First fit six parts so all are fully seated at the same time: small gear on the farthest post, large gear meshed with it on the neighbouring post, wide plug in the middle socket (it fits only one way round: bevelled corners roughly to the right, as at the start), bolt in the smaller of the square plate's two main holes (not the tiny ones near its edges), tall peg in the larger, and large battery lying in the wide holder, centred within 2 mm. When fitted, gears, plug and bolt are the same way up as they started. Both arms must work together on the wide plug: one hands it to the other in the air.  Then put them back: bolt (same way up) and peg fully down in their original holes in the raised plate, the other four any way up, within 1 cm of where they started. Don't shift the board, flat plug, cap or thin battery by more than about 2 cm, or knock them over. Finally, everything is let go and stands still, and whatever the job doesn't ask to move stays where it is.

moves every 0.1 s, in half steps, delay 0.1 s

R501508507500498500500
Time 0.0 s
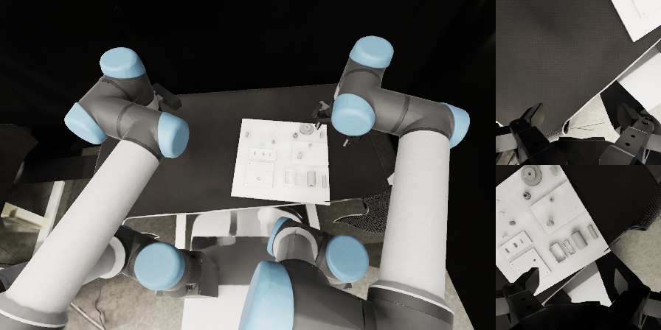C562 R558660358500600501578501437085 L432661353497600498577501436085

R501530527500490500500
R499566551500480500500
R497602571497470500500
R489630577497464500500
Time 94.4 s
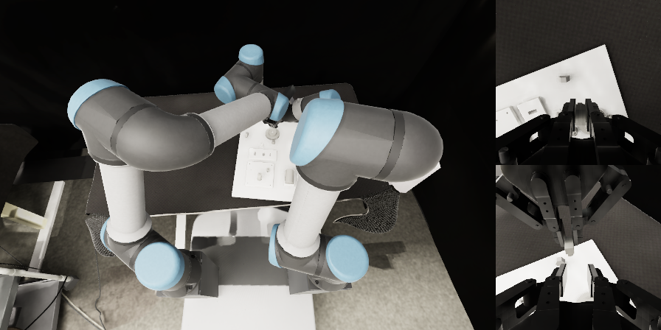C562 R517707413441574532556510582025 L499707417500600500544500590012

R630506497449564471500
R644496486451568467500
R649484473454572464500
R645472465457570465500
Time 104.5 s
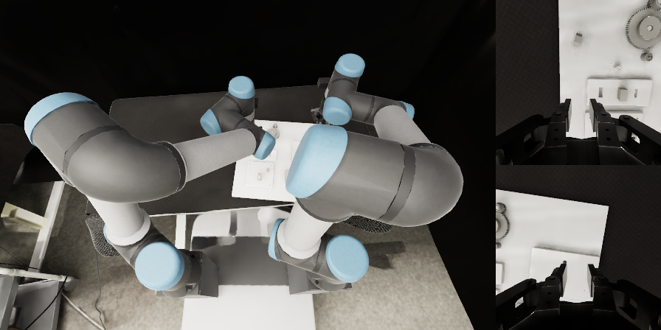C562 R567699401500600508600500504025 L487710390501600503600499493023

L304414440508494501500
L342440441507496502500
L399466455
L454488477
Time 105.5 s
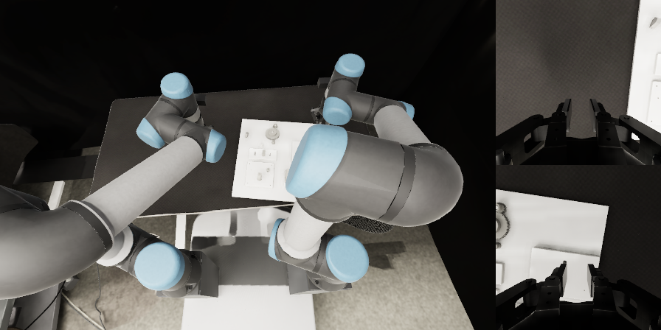C562 R567699401500600508600500504025 L450694379500600509600500496023

hold
hold
R500500500500500500521
R500500500500500500521
R500500500500500500520
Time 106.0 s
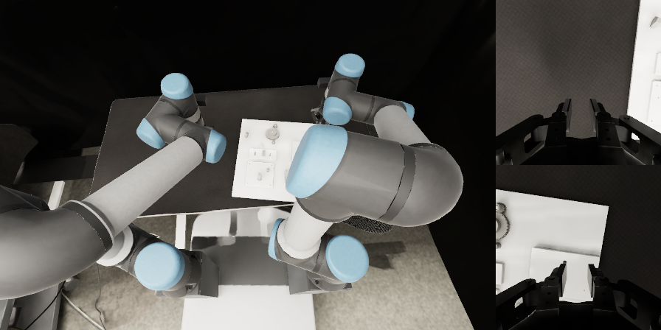C562 R567699401500600508600500504032 L450694379500600509600500496023

R500500500500500500508
hold
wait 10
R489506506
R460524521498504501500
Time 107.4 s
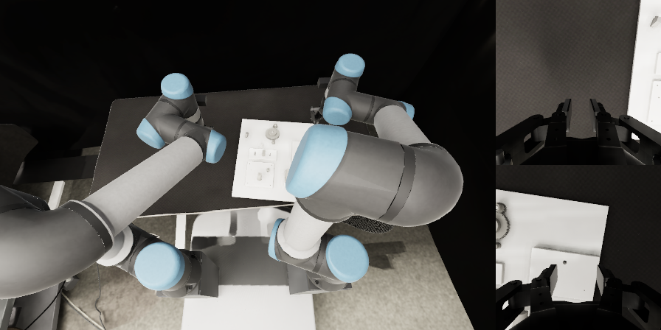C562 R567699401500600508600500504046 L450694379500600509600500496023

R420546540496508501500
R379568554493512501500
R351584556490512500500
R338594546492514499500
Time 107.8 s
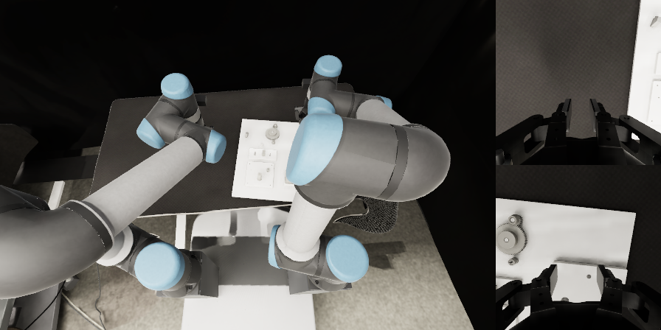C562 R551709408499600505600501499046 L450694379500600509600500496023

R342592532492512499500
R367578518494510499500
R411552509496506498500
R460524504
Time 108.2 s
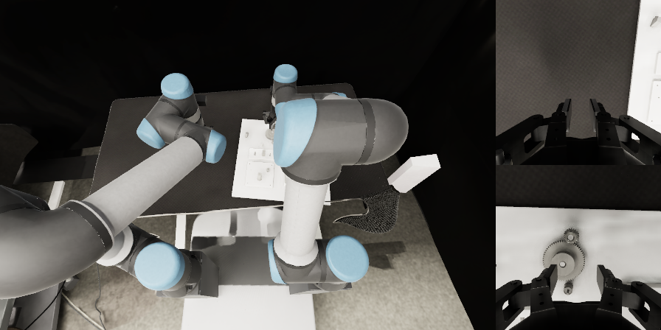C562 R524724413500600500600500492046 L450694379500600509600500496023

R491506502
hold
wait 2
R501508502
R501522502
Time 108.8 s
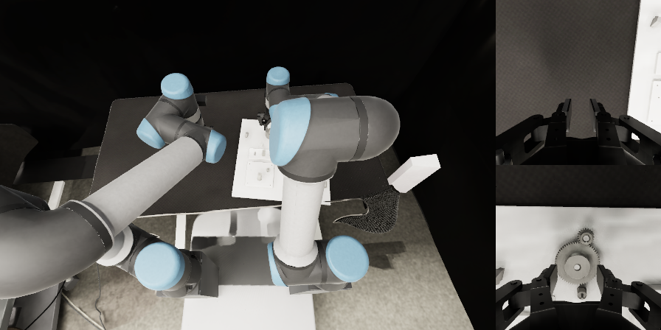C562 R521726413501600500600499491046 L450694379500600509600500496023

R500530500
R500520500
R502508499
hold
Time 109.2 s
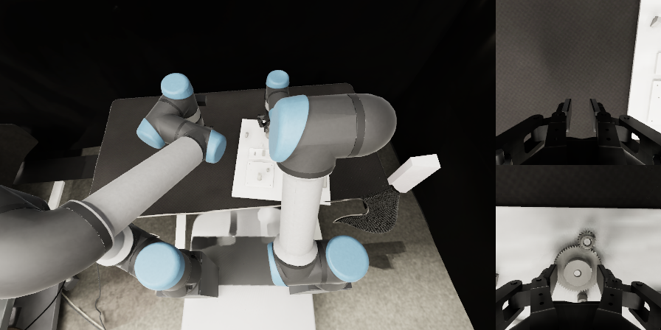C562 R521730414501600500600499491046 L450694379500600509600500496023

hold
hold
R500502497500500500460
R500500497500500500460
R500500500500500500460
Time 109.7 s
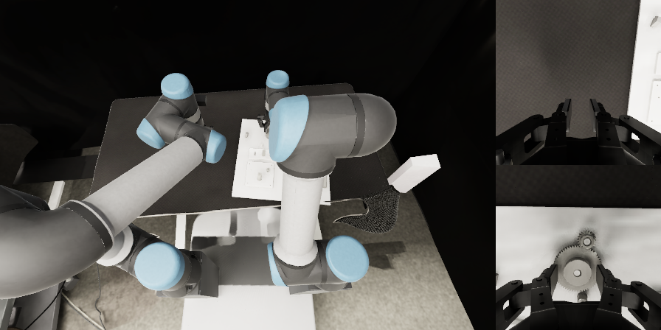C562 R521730413501600500600499491031 L450694379500600509600500496023

R500500500500500500469
R500500500500500500469
R500500500500500500469
R501496502
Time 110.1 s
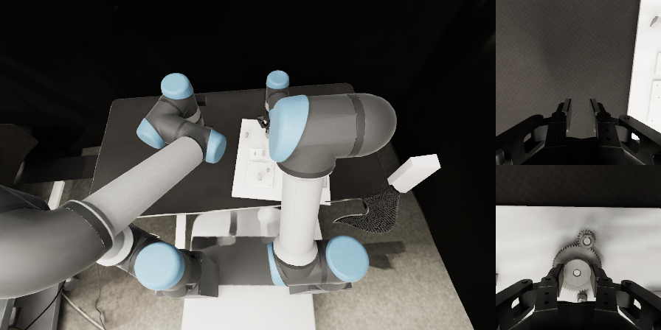C562 R521730413501600500600499491031 L450694379500600509600500496023

R500494503
R500488503
R500482503
R500472503
R498464504
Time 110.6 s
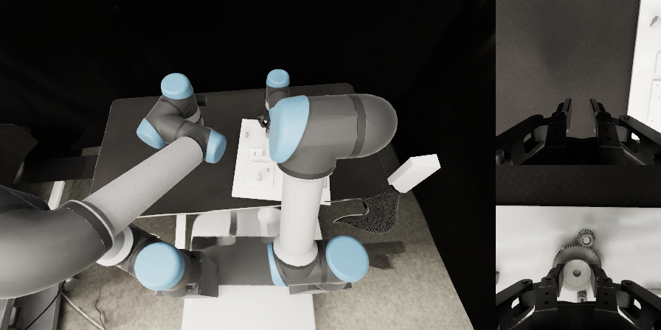C562 R521729413501600499600499491031 L450694379500600509600500496023

R499460506
R499460506
R498460504
R500460503
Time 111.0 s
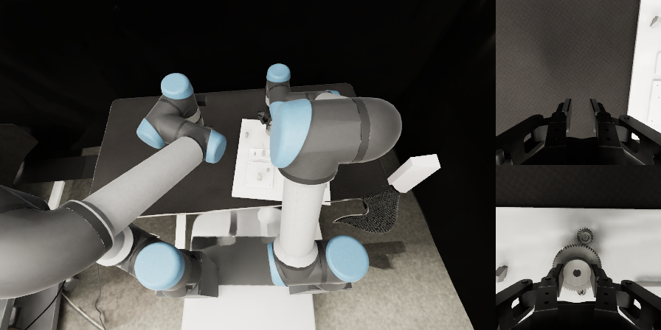C562 R521723413501600499600499491031 L450694379500600509600500496023

R500466503
R498478504
R498488504
R498492504
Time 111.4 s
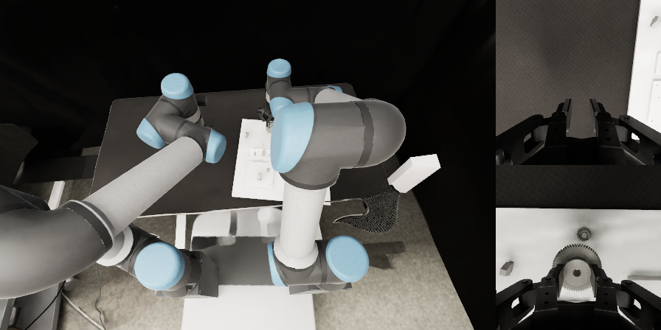C562 R521719413501600499600499491031 L450694379500600509600500496023

R500494503
R500494503
R498496501
hold
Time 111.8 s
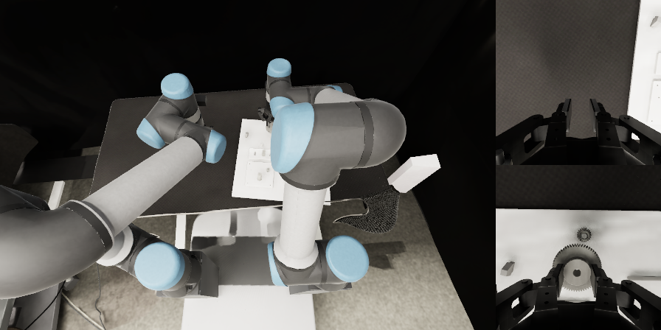C562 R521718414501600500600499491031 L450694379500600509600500496023

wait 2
R547512514
R652542536
R747570540
R732568524
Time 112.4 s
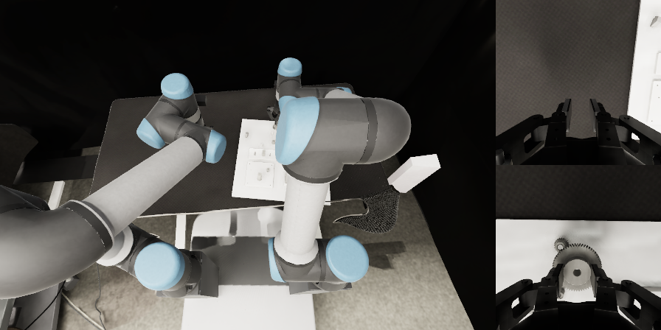C562 R537722418501600500600499491031 L450694379500600509600500496023

R625540504
R533516497
R501510494
R501508494
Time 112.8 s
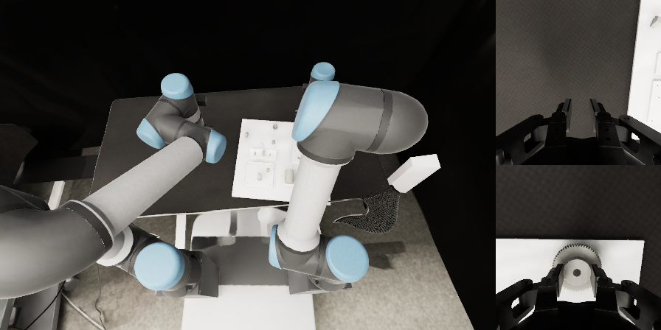C562 R559728420501600501600499491031 L450694379500600509600500496023

R501508494
R500506497
R500504497
hold
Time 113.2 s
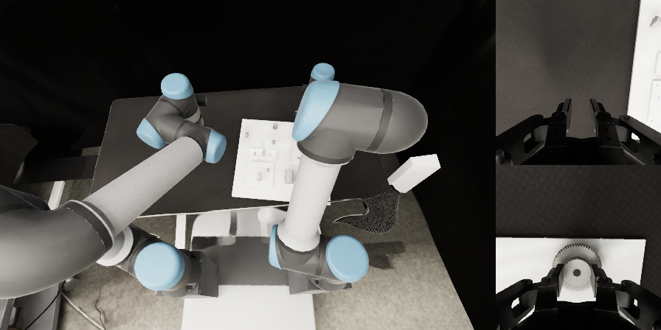C562 R559729420501600500600499491031 L450694379500600509600500496023

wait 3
R500504500
R500506500
R500508500
R500508500
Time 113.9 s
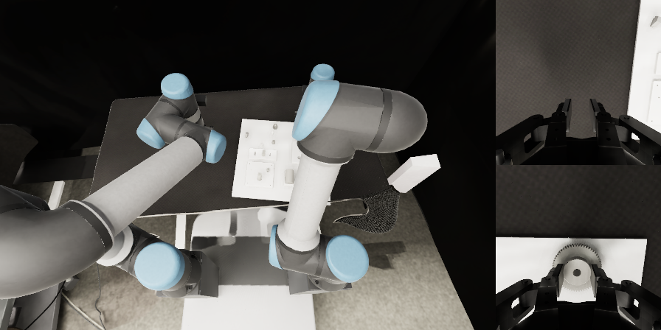C562 R559729420501600500600499491031 L450694379500600509600500496023

R500506500
hold
hold
hold
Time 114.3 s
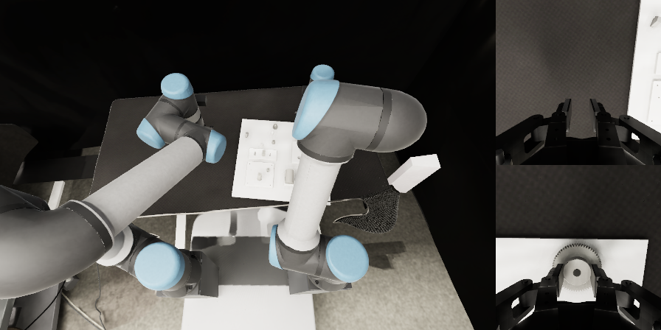C562 R559730420501600500600499491031 L450694379500600509600500496023

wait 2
R500500500500500500514
R500500500500500500512
R500500500500500500512
R500500500500500500507
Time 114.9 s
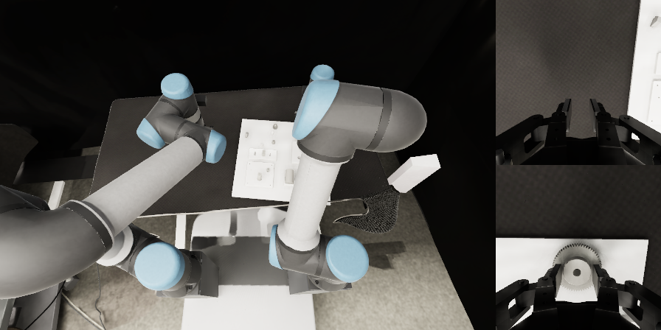C562 R559730420501600500600499491040 L450694379500600509600501496023

R500488500
R500476500
R500470500
R500478503
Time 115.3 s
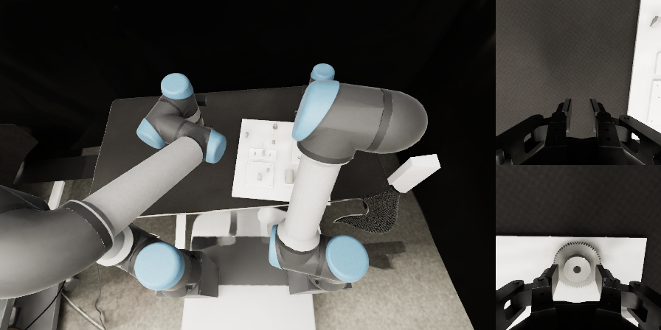C562 R559728419501600499600499491043 L450694379500600509600501496023

R501488504
R501492504
R501492504
R501492504
R501492504
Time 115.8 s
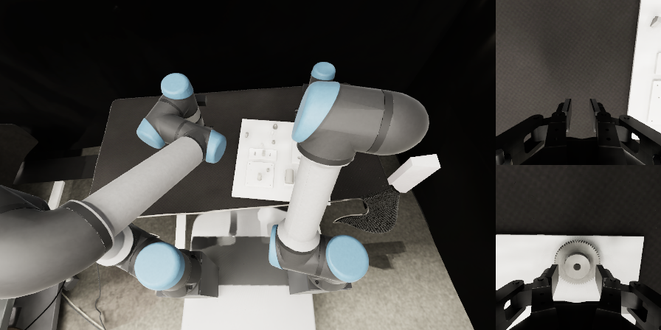C562 R559727419501600499600499491043 L450694379500600509600501496023

R500494503
hold
hold
hold
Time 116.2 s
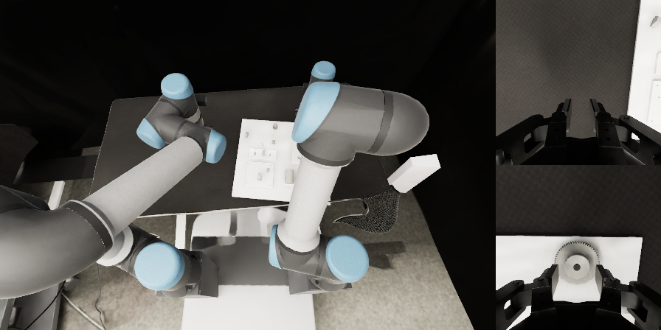C562 R559726420501600500600499491043 L450694379500600509600501496023

hold
R458500508
R364500520
R278500521
R289502510
R385504499
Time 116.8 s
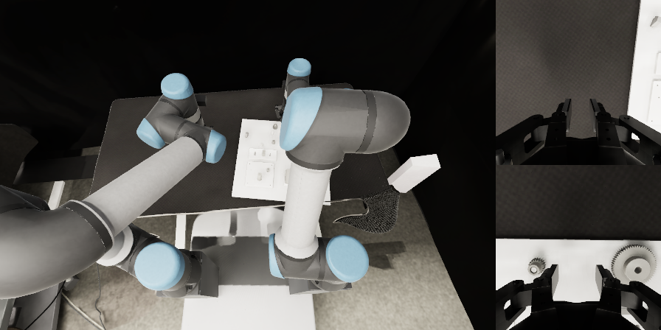C562 R529725423501600500600499491043 L450694379500600509600501496023

R468506497
R499506498
R499506498
R499504498
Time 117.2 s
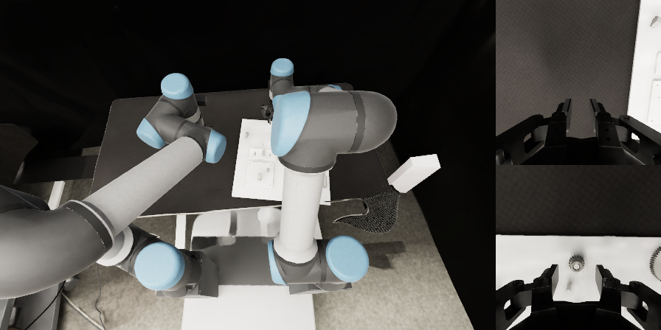C562 R525725423501600500600499491043 L450694379500600509600501496023

R499504498
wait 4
R500510500
R498526501
R498532501
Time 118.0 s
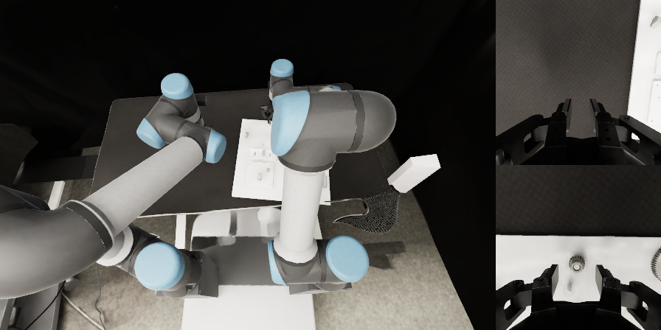C562 R525727423501600500600499491043 L450694379500600509600501496023

R499520498
R500506497
hold
hold
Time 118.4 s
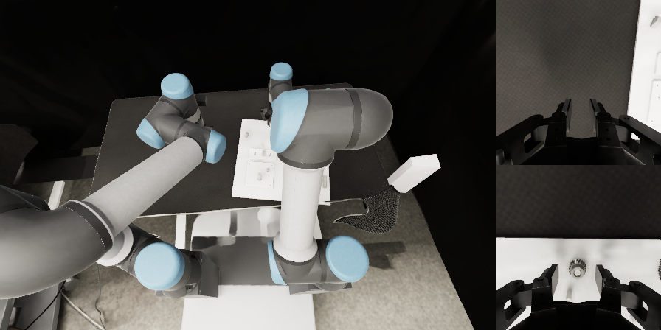C562 R524730423501600500600499491043 L450694379500600509600501496023

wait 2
R500500500500500500460
R500498500501500502460
R500498500501500502460
R501498502500500500473
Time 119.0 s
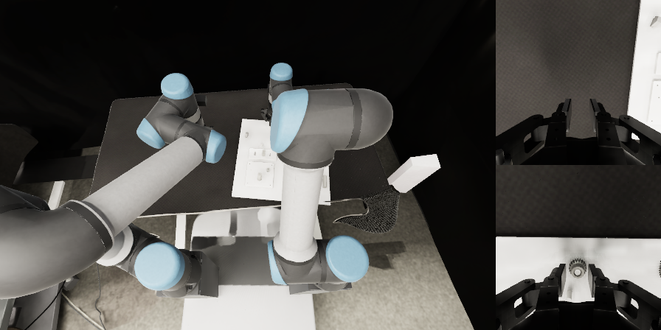C562 R524730422500600500600500491020 L450694379500600509600501496023

R501498502500500500486
R501500502500500500486
R500500500500500500486
hold
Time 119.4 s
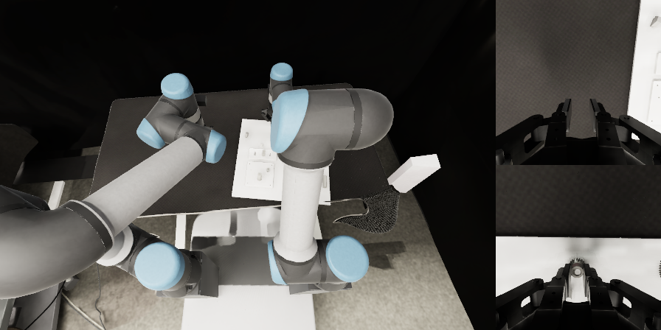C562 R524730422500600500600500491014 L450694379500600509600501496023

R500498503
R499496506
R501488504
R500482503
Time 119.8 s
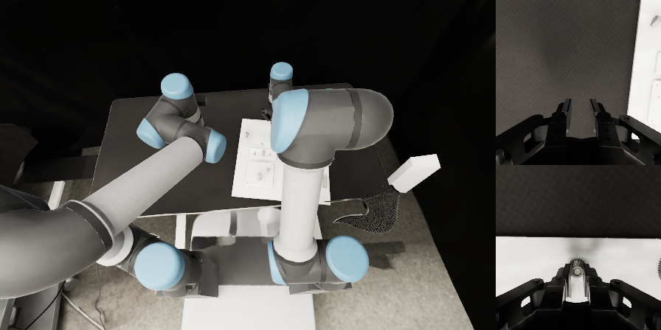C562 R524729423501600500600499491014 L450694379500600509600501496023

R500474503
R500468503
R500464503
R500462500
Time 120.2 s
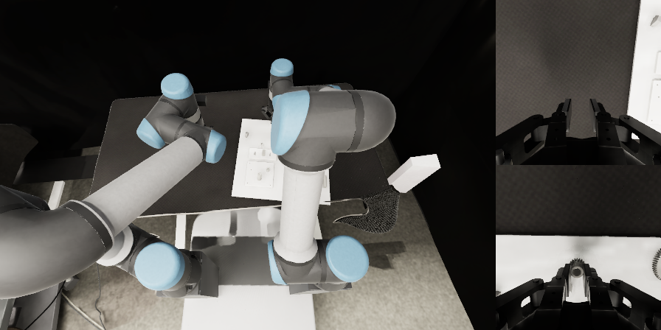C562 R524725423501600499600499491014 L450694379500600509600501496023

R500476500
R500486500
R500496503
R500496503
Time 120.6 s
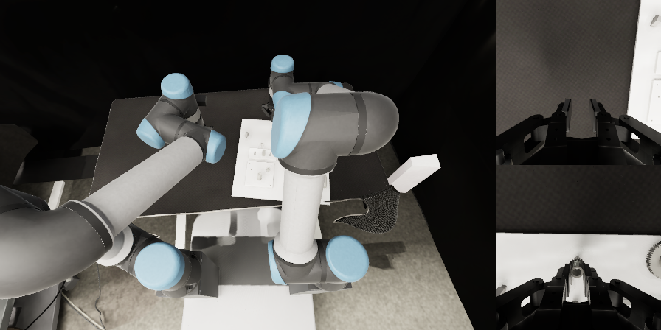C562 R524722423501600500600499491014 L450694379500600509600501496023

R500496503
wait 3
R530506487
R591520454
R642534422
R628530423
R567516455
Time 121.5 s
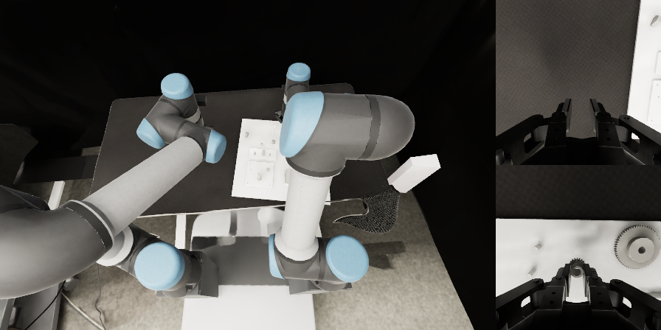C562 R541726414501600500600499491014 L450694379500600509600501496023

R517504486
hold
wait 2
R500508497
R500514497
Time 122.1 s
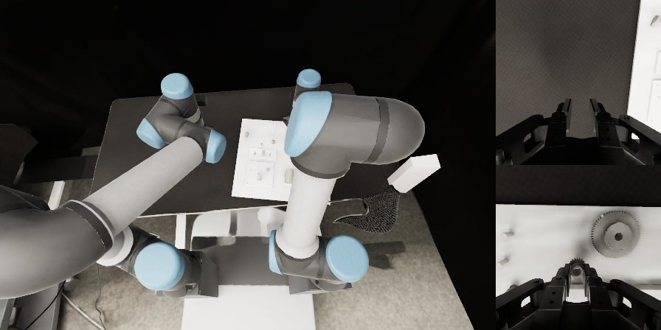C562 R546727411501600500600499491014 L450694379500600509600500496023

R500518497
R500516497
R500514497
R502512499
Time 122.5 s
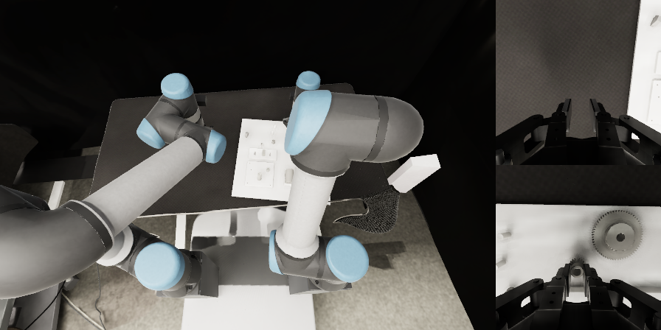C562 R546729411501600500600499491014 L450694379500600509600500496023

R502510499
R500508497
R500506497
R500506497
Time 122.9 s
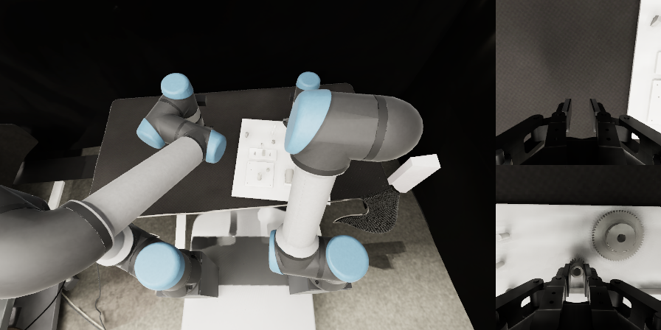C562 R546729411501600500600499491014 L450694379500600509600500496023

hold
hold
R500500500500502500514
R500500500500502500511
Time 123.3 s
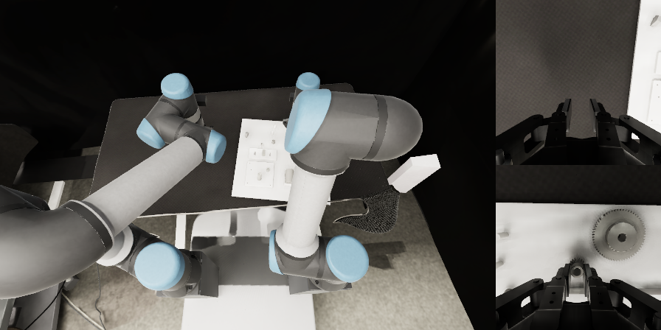C562 R546730410501600500600499491014 L450694379500600509600500496023

R500500500500500500511
hold
R500488500
R500476500
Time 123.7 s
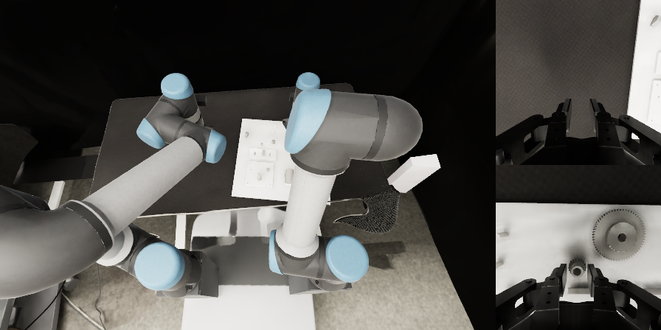C562 R546730410501600500600499491025 L450694379500600509600500496023

R500466500
R501474502
R501484504
R501492504
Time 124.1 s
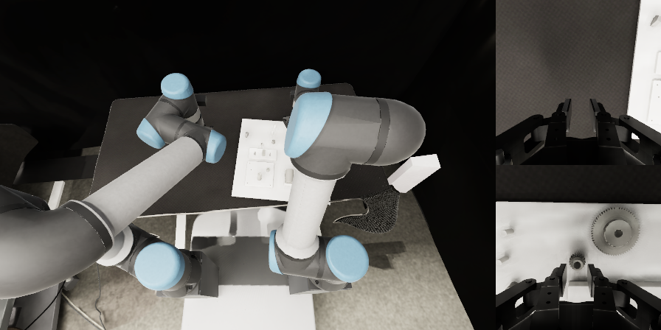C562 R546726410501600499600499491025 L450694379500600509600500496023

R501492504
R500494503
R500494503
R500496503
R500496503
hold
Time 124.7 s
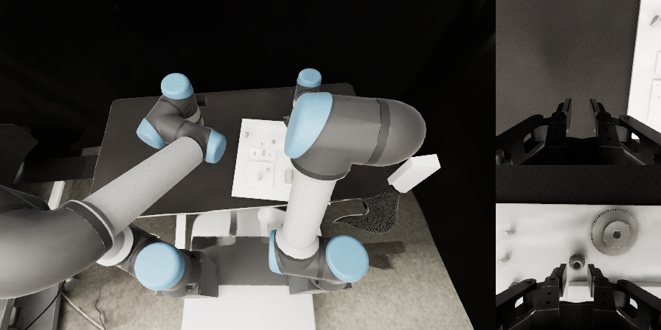C562 R546725410501600500600499491025 L450694379500600509600500496023

hold
R452498477
R348494419
R268494356
R331496388
R396498416
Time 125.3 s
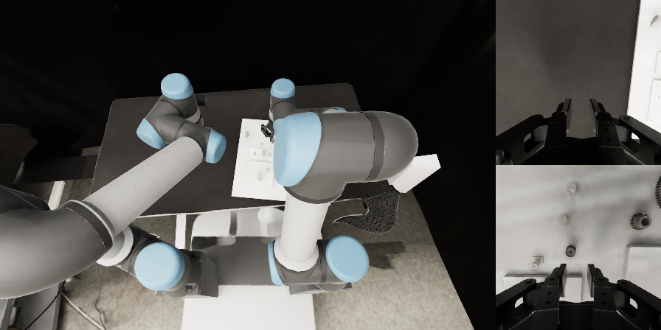C562 R520724395501600500600499491025 L450694379500600509600500496023

R462500464
R471502472
hold
hold
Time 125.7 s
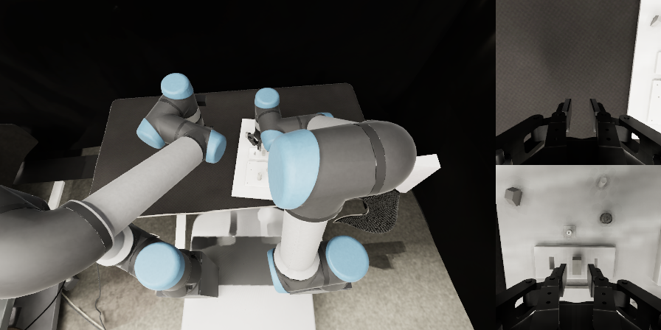C562 R511724388501600500600499491025 L450694379500600509600500496023

R500504497
R500504497
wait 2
R499514498
R499536498
R499544498
R499530498
R499510498
